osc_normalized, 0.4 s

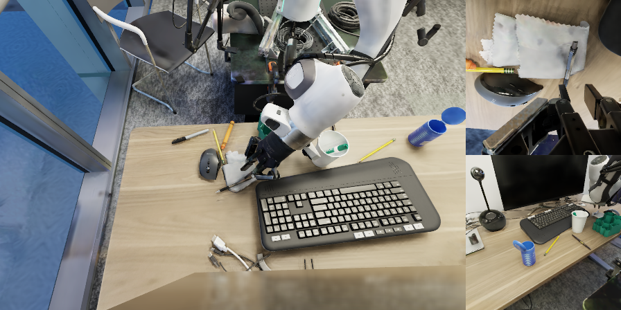R 727 -221 73, 22 -53 -82, 92 39 0, 25. Camera 958 -261 651, -44 0 -90, -2 100 1

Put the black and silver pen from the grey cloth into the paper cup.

[0.004, 0.013, -0.143, -0.005, 0.000, -0.011, 0.44]
